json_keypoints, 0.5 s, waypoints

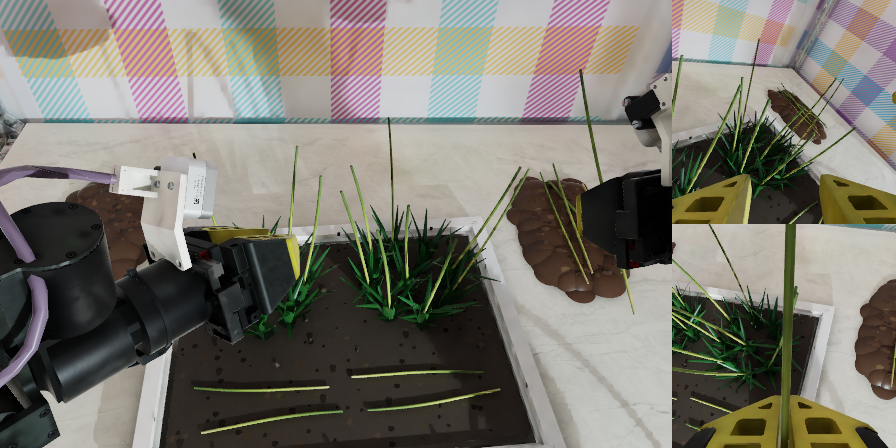R 297 -226 248, 68 37 -63, 34 -92 -16, 1. L 271 49 237, 69 -69 -19, -57 -69 44, 35. Camera -30 -1 585, 68 -1 -73, -1 -100 0
{"right": {"points": [214.8, -270.1, 323.2, 293.3, -216.3, 249.3, 300.6, -236.1, 245.8]}, "left": {"points": [188.0, 132.6, 259.5, 255.6, 30.3, 248.8, 286.9, 68.1, 224.8]}}

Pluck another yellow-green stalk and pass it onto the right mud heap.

{"right": {"points": [334.9, -342.4, 303.1, 384.0, -307.3, 198.9, 387.9, -327.0, 196.1]}, "left": {"points": [234.8, 194.4, 221.3, 318.5, 105.4, 204.8, 345.7, 151.7, 188.8]}}
